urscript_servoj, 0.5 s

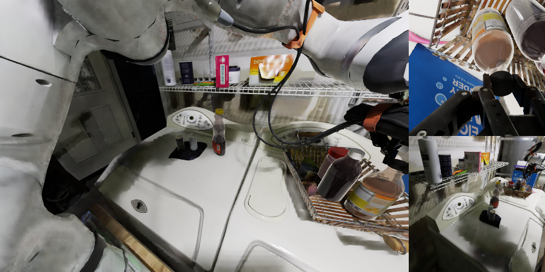R joints -17 35 -44 -89 33 133 -19, 477 -601 201, 20 -25 -95, 77 64 0, 30. Camera 62 -322 441, 74 44 -51, 48 -87 -6
servoj([-0.2921, 0.6026, -0.7644, -1.5586, 0.5791, 2.3249, -0.3341])
rq_move(167)

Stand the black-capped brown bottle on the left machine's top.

servoj([-0.2326, 0.3911, -0.8644, -1.5149, 0.4042, 2.1042, -0.2640])
rq_move(255)
